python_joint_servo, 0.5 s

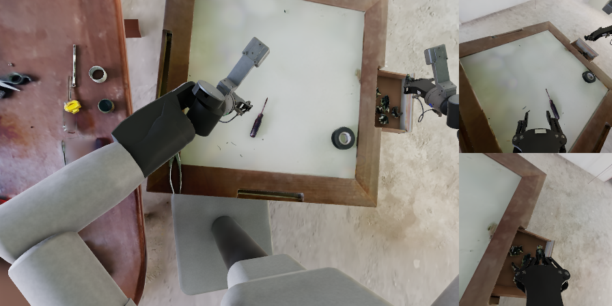R joints 51 68 -72 -60 56 32 7, 521 -603 71, 53 -25 -81, 11 -93 36, 5. L joints -82 33 103 -89 -103 38 10, 485 -1 123, 25 -47 -85, -71 -69 17, 49. Camera 311 172 849, 3 -18 -98, -10 -98 17
right.servo_j([0.888, 1.188, -1.255, -1.046, 0.986, 0.555, 0.128])
right.gripper.move(0.005)
left.servo_j([-1.423, 0.569, 1.800, -1.555, -1.791, 0.670, 0.180])
left.gripper.move(0.049)

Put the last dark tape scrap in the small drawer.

right.gripper.move(0.000)
left.servo_j([-1.476, 0.182, 2.045, -1.493, -2.153, 0.521, 0.563])
left.gripper.move(0.050)
